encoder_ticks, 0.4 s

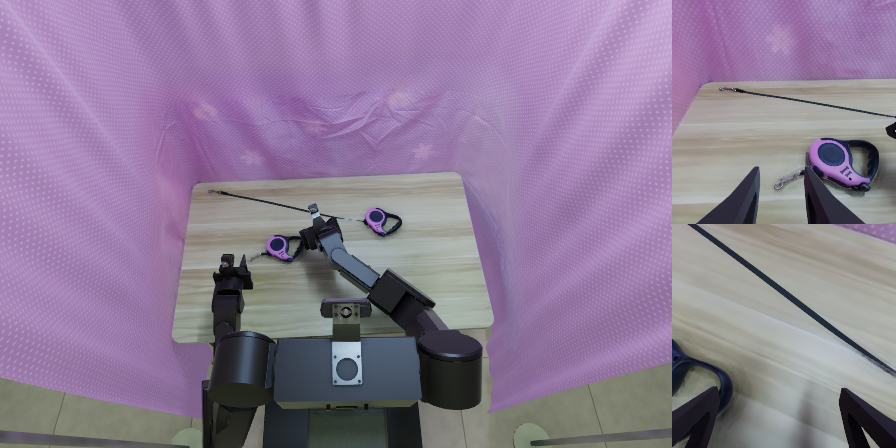R joints -35 -1 54 -77 -21 -29 57, 519 85 76, 64 27 -72, 41 -91 2, 80. L joints -14 -16 13 126 21 -1 -42, 364 305 184, 95 0 -31, 0 -100 0, 29. Camera -146 16 1289, 49 0 -87, -1 -100 -1
1651,2039,2666,1169,1807,1716,2701,80,1887,1869,2198,3484,2282,2034,1566,29

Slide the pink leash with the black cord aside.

1685,2033,2628,1159,1898,1508,2731,67,1887,1869,2198,3484,2282,2034,1566,30
